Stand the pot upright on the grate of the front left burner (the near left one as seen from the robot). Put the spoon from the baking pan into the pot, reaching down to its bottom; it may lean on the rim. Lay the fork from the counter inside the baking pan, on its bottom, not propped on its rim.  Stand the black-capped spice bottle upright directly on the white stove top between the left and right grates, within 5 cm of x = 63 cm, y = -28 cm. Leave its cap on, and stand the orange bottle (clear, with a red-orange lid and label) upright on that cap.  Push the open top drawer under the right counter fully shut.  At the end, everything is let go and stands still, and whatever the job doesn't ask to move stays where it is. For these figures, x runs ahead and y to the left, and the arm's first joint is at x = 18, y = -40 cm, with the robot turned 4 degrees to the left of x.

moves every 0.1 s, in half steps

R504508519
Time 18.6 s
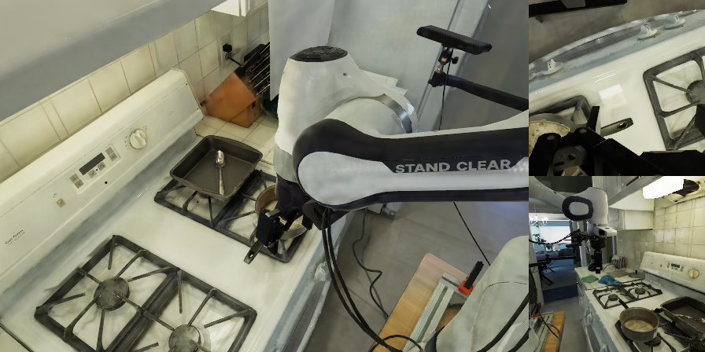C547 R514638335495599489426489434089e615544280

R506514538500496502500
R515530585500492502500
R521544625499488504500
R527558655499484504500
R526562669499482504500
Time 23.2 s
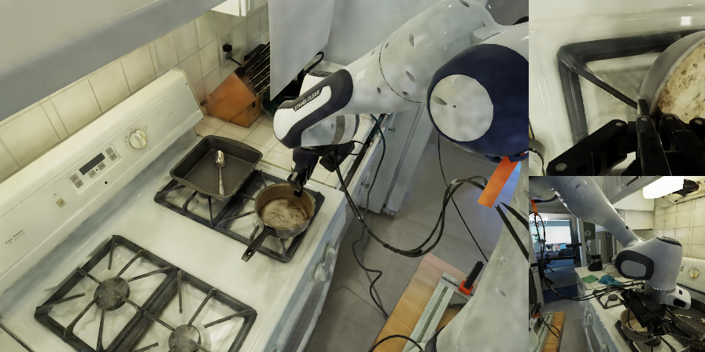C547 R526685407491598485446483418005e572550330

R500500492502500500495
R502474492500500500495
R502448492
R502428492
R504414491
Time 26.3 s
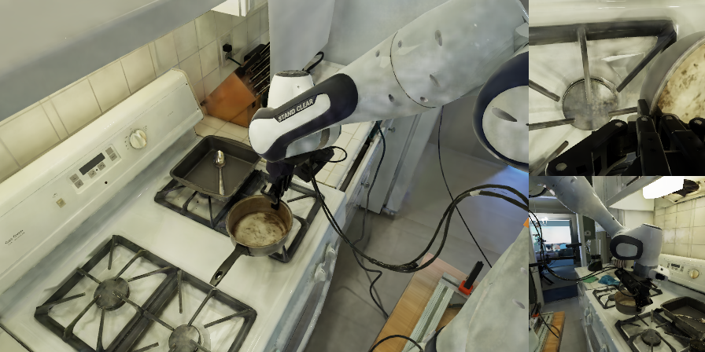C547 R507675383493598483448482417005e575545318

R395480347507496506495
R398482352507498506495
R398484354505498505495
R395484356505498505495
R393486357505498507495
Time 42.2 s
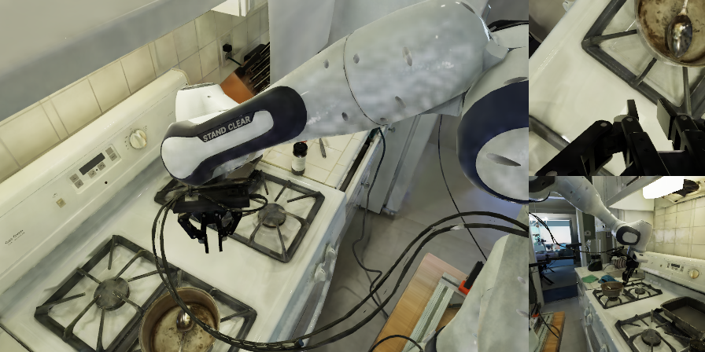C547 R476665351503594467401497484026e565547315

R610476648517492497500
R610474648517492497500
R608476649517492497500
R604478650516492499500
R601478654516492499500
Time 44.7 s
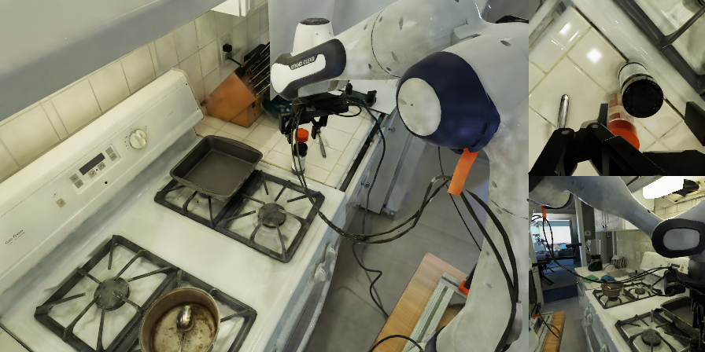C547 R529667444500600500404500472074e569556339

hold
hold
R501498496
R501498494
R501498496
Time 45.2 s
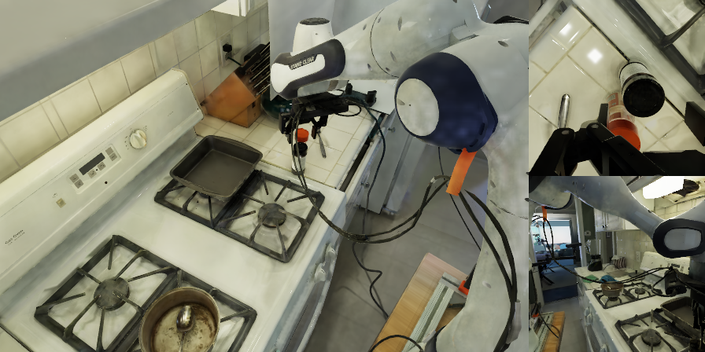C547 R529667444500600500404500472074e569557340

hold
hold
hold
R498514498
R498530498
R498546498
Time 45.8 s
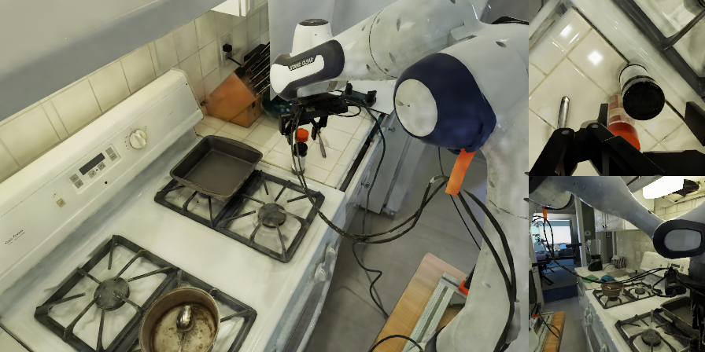C547 R529668443501600499404500471074e568557340

R498558500
R497564504
R495566505
R495562503505500503500
R493556503505500505500
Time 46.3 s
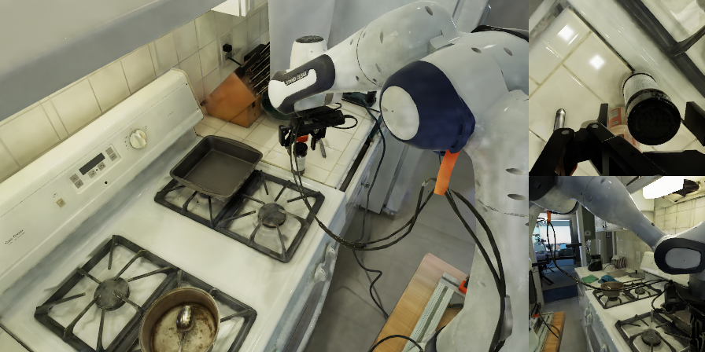C547 R530679443502600498404502471074e566561343

R494536501505500505495
R492520500505500505495
R492508500505502505500
R492504500505502505500
R492504500505502505500
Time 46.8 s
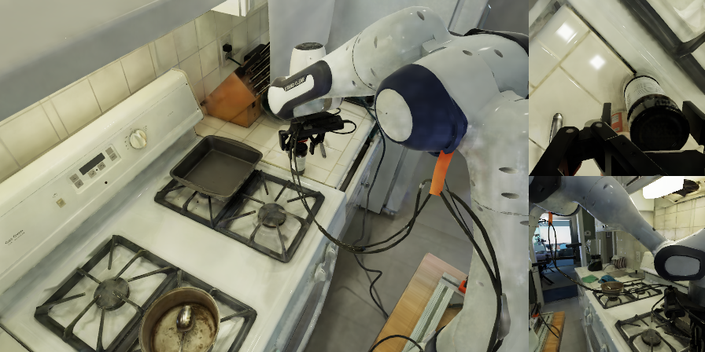C547 R530682444503600498404502471069e565562345

R492504500505502505500
R495504497
R497502495
R501498494
R503496496
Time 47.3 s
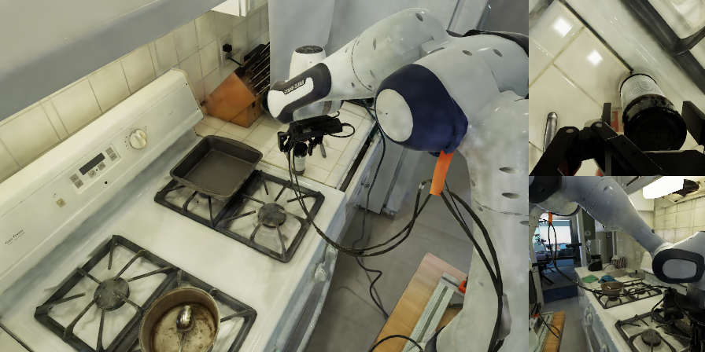C547 R529683444501600500404501471069e565562345

R503492496500500502495
R503492496500500502495
R501494496500500500460
R500498498500500500460
R498500498500500500460
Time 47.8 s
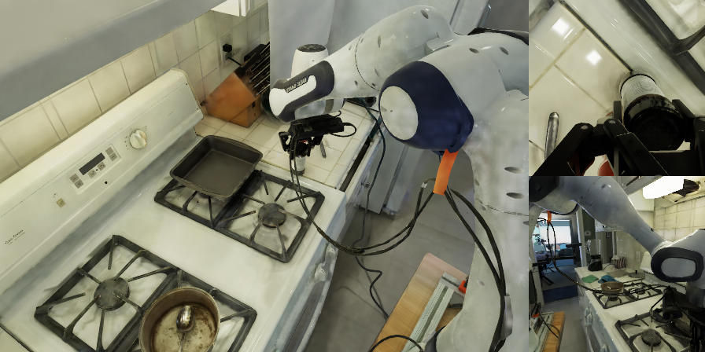C547 R529682444500600500404500472049e566561344

R500502500500500500460
R500502500500500500460
R500502500500500500460
R500484500500500500460
R500466500
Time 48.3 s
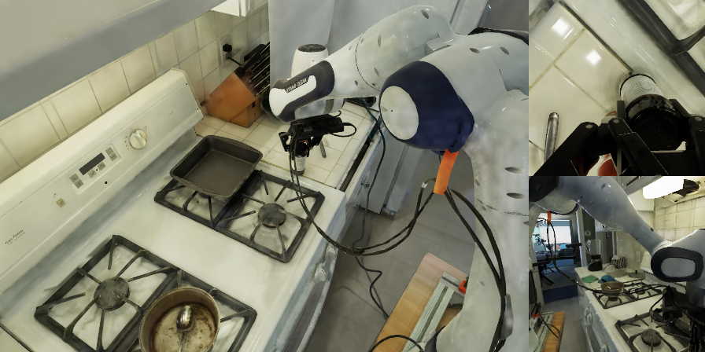C547 R529682444500600500404500472045e566561344

R500436500
R500412500
R503410496
R507420497
R509446498497500493490
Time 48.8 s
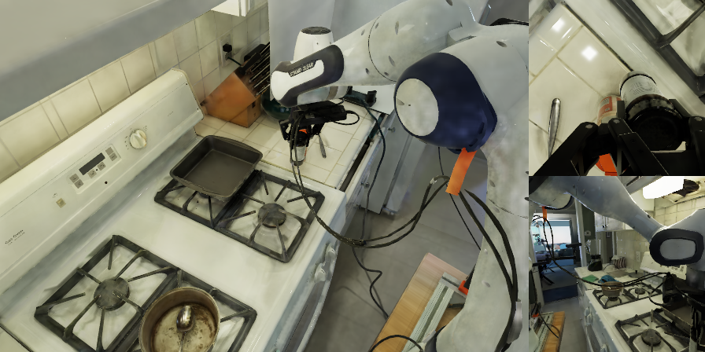C547 R528670443497600501404497472045e569557340

R512470500497500493490
R511486504498500491490
R511492504498500491490
R511492504498500491490
R509492504498502491490
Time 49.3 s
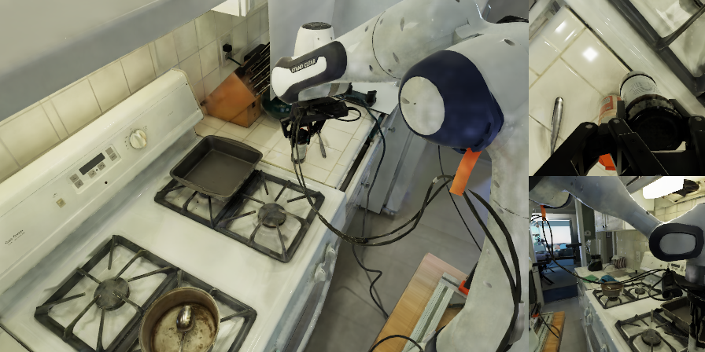C547 R528669443497600501404498471045e569556339

R507492508497502493490
R502492509
R498496508
R497502505
R497508505
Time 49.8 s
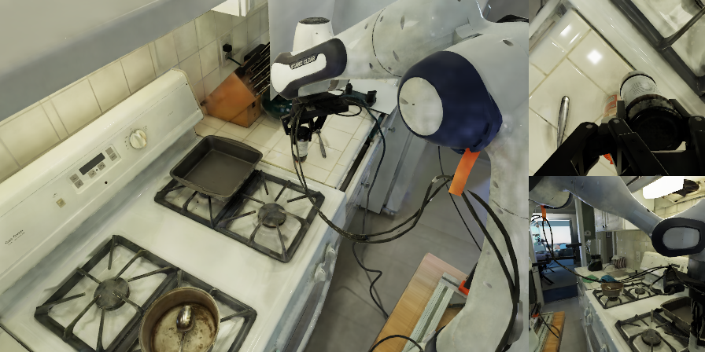C547 R529667443500600500404500472045e569556339

R499508504
R500506502
hold
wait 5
R492498478
R484496458
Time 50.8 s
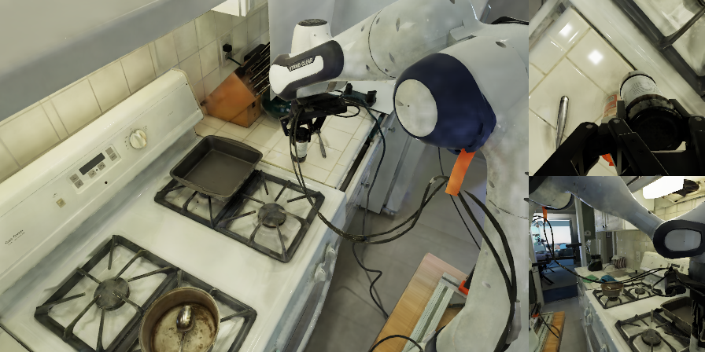C547 R528668443501600500404501472045e568556339

R467494412
R455490370
R446484336
R442482318
R442482308505500505490
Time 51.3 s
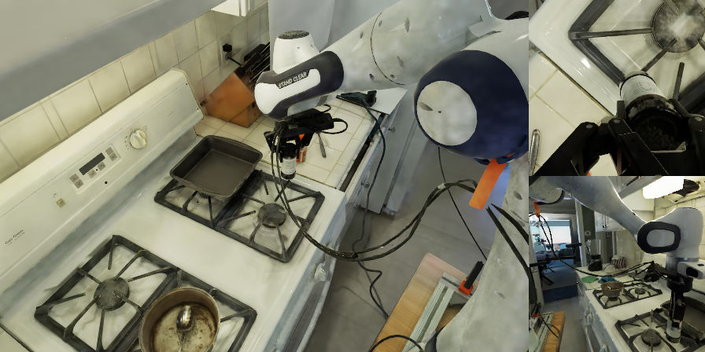C547 R518667422503600498404502472045e570551329

R446486307505500505490
R450490310505500507490
R451492312505500507490
R452496316505498505490
R452498320507498506490
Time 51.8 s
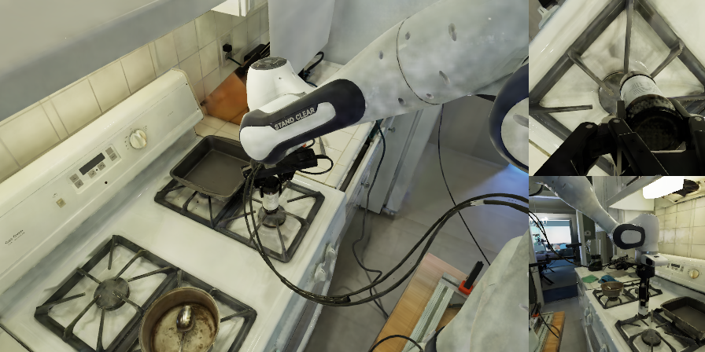C547 R505667388503600497404502472045e576544315

R451500322507500506490
R451502324505500505490
R456520340505500507490
R460538357505500507490
R477560403505500507490
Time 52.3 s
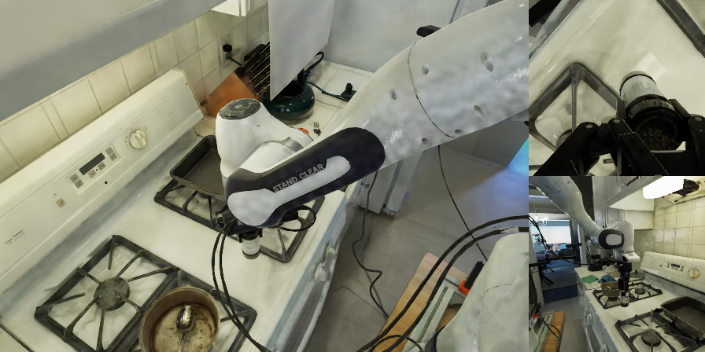C547 R493670357502600499404502471045e579542307

R492576441503500505490
R501572478
R503566496
R500550500
R498536502
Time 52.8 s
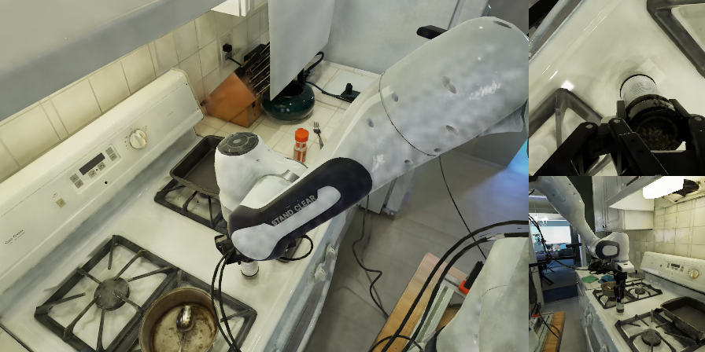C547 R493681352502600499404502471045e574543309

R500526502
R500520502
R500514502
R500510500
R502506500503500505529
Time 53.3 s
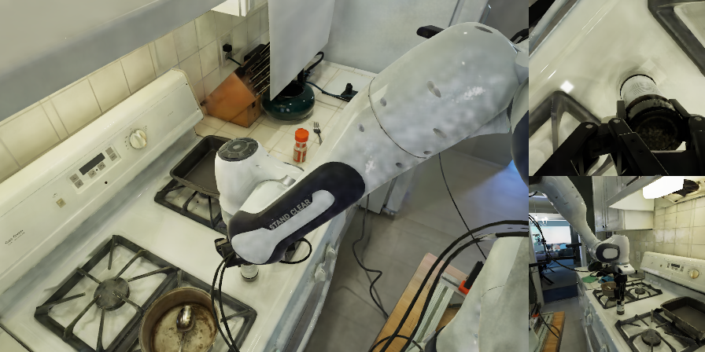C547 R493684352502600499404502471045e572544310

R502506500503500505529
R502506500503500505529
R502506500503500505521
R504506499502500502513
R507504497
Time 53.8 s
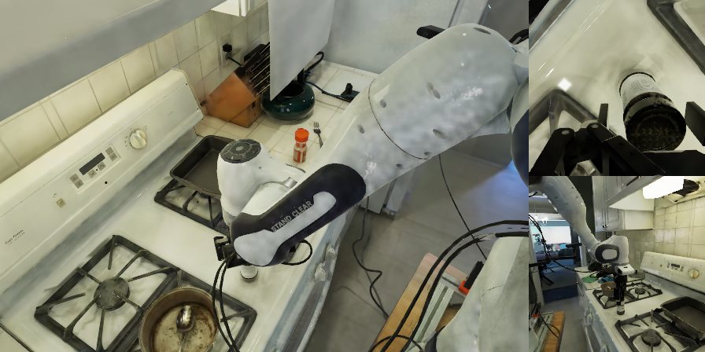C547 R493685353501600500404500472074e572544310

R505502497
hold
hold
hold
hold
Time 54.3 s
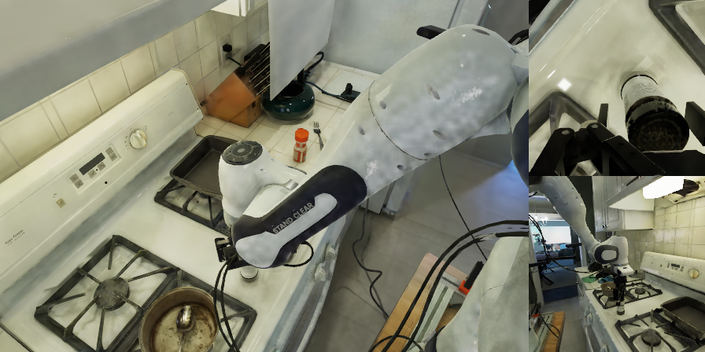C547 R493685352500600500404500471074e572544310

hold
hold
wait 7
R500476498
R500452500
R504402503
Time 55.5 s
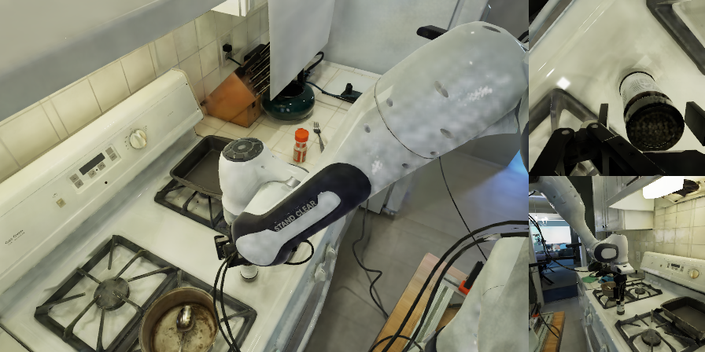C547 R493682352500600500404500471074e575543309

R505360507
R521366555
R538388600
R558434645
R565472669
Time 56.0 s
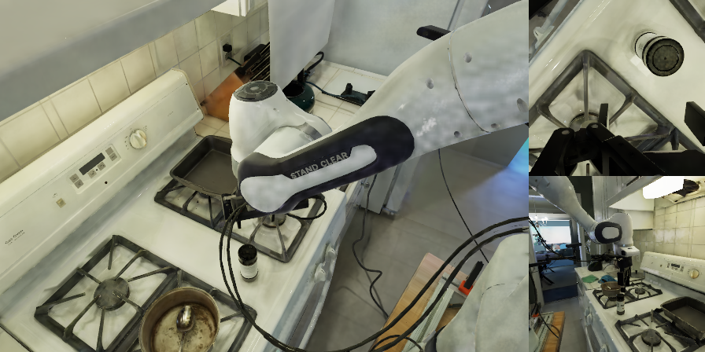C547 R497662363499600502403499474074e586540304

R563494679496494497500
R557502679495494495500
R548506680495492495500
R544508681495492495500
R542510682495492495500
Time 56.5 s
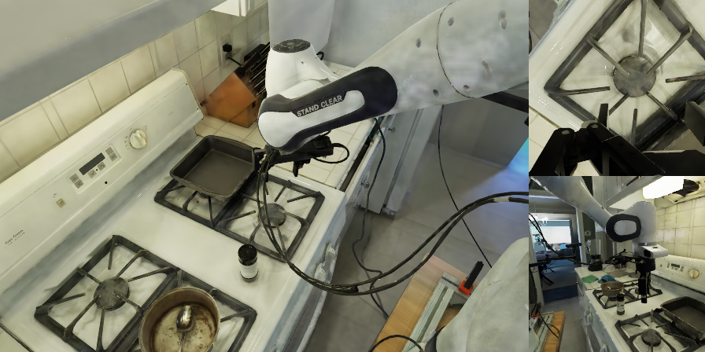C547 R513658399499600503403500475074e583542313

R541510684493492496500
R539514686492492498500
R539518688492492498500
R537530687492492498500
R535542687492492498500
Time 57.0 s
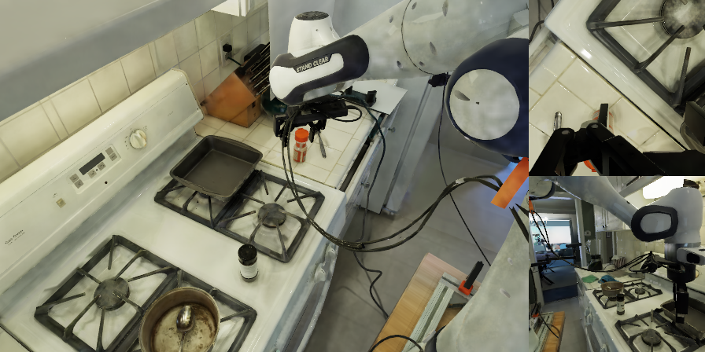C547 R526658432500600503403501475074e575549329

R528552671492492498500
R521556655494492499500
R508552620494492499500
R499544592494492501500
R488532559494492501500
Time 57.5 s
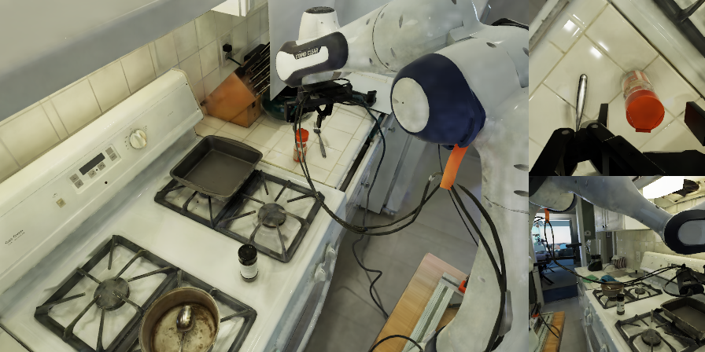C547 R534664454501600502403501475074e569560344

R482522535496492501500
R479516520496492501500
R481514510496492501500
R482514508495492503500
R482514507495492503500
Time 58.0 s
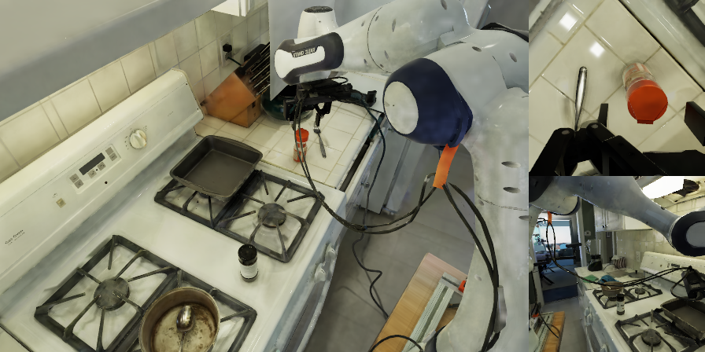C547 R533665457500600501403501474074e568562347

R486514507496492501500
R492512509
R497506505
hold
hold
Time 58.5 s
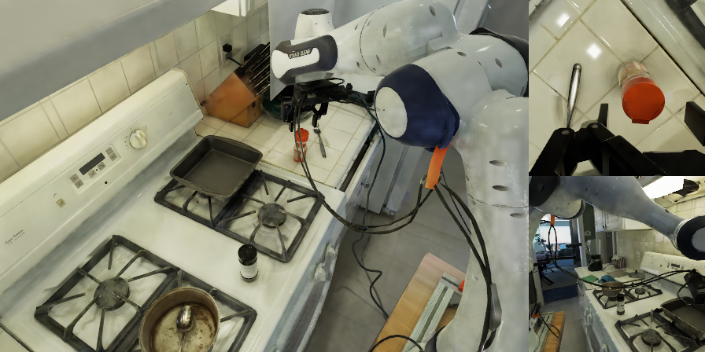C547 R531667458500600500404500471074e567565349

R502496498
R503496496
R503498496
R501498496
R501498496
R501498496
R501498496
R501498496
R501514496
R498530498
R498548498
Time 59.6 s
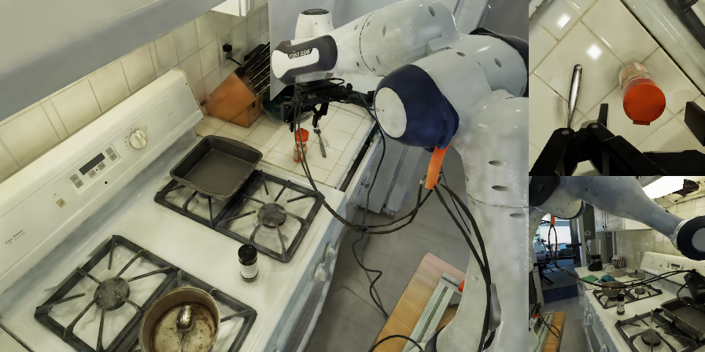C547 R531668458500600499404500471074e566565349

R498562502
R497566505
R496564511
R494546511506500501495
R492528511506500501495
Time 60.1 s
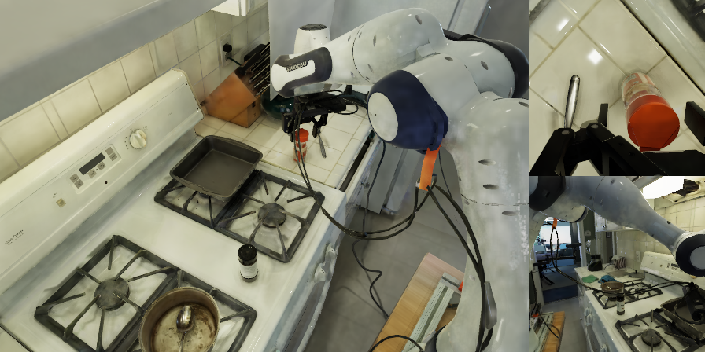C547 R532677457501600498404501472072e565568351

R492516511505500503495
R492510511505500503500
R494508511505500503500
R494508511
R494510507
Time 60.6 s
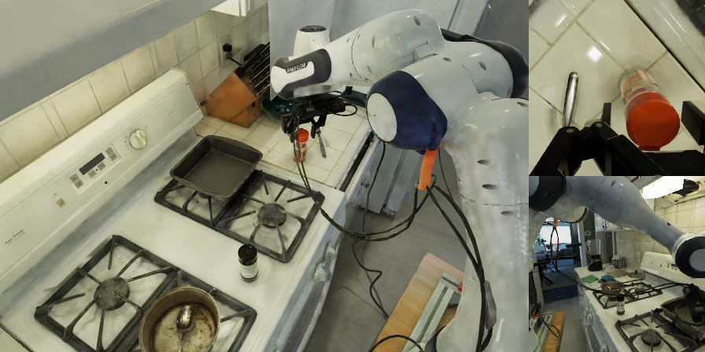C547 R532677458501600499404501472069e565568351

R495508503
R498506502
hold
R502500502500500500495
R502498502500500500495
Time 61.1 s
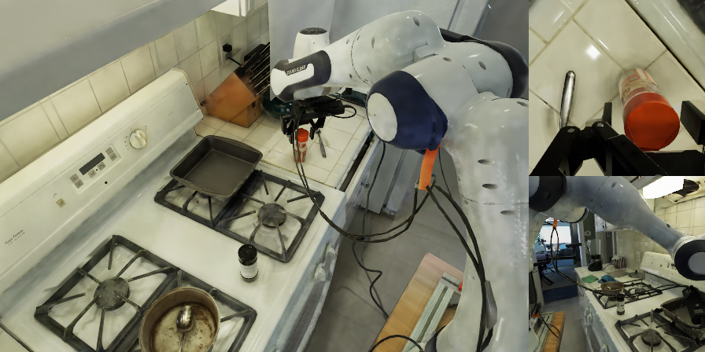C547 R531678458500600500404500472066e565568352

R502498502500500500460
R500498500500500500460
R500498500500500500460
R500498500500500500460
R500498500500500500460
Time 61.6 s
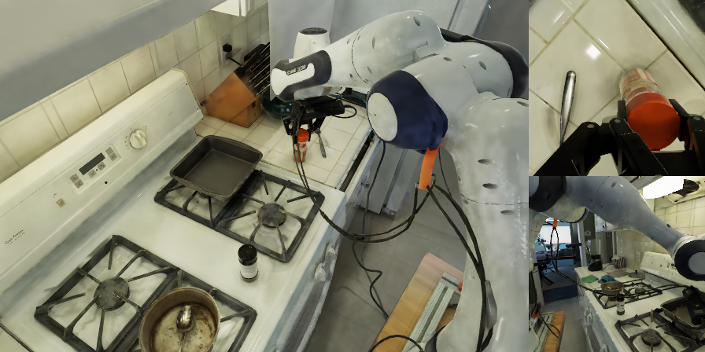C547 R531678458500600500404500472044e565568352

R500500500500500500460
R500476500500500500460
R500454500
R500416500
R501384496
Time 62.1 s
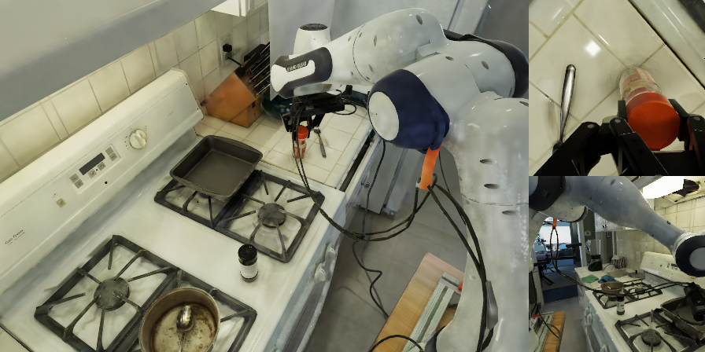C547 R530676459499600501404500472043e565568351

R506384491
R510398490
R515434489497502495490
R517466489495502493490
R517484489495502493490
